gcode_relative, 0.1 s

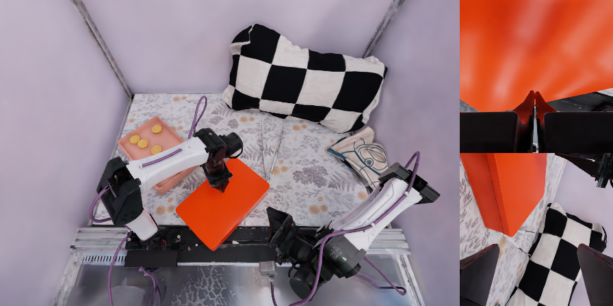R 38 -106 171, 57 70 -42, 27 32 91, 89. L 158 58 132, 0 -1 -100, 41 -91 1, 0. Camera -122 12 857, 51 2 -86, 1 -100 -2

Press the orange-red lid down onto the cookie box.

T1 G91 G1 X-1.0 Y-1.6 Z0.2 A-0.1 B0.0 C0.1 S89.0
T2 G91 G1 X-14.7 Y-14.6 Z-3.6 A0.0 B0.2 C-2.5 S0.0
